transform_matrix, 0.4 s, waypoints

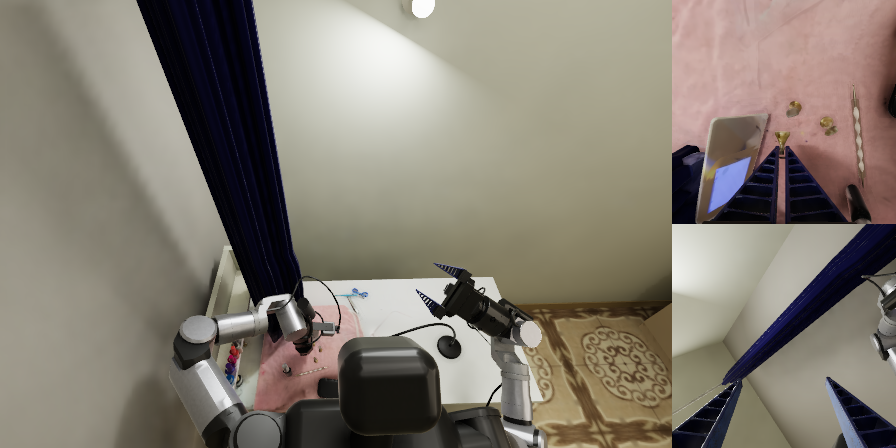R 383 -204 437, 44 81 38, -55 58 -60, 84. L 387 137 46, 12 -19 -97, -99 -1 -12, 8. Camera -96 56 1184, 68 -2 -73, -5 -100 -1
right matrix: 0.707 -0.552 0.442 0.383 -0.054 0.580 0.812 -0.204 -0.705 -0.598 0.380 0.437; gripper: 0.084
left matrix: -0.009 -0.993 0.119 0.387 -0.982 -0.014 -0.191 0.137 0.191 -0.118 -0.974 0.046; gripper: 0.008

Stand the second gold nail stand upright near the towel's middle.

right matrix: 0.707 -0.552 0.442 0.383 -0.055 0.580 0.812 -0.204 -0.705 -0.598 0.380 0.437; gripper: 0.085
left matrix: -0.616 -0.760 0.205 0.367 -0.770 0.637 0.048 0.155 -0.167 -0.128 -0.978 0.036; gripper: 0.002
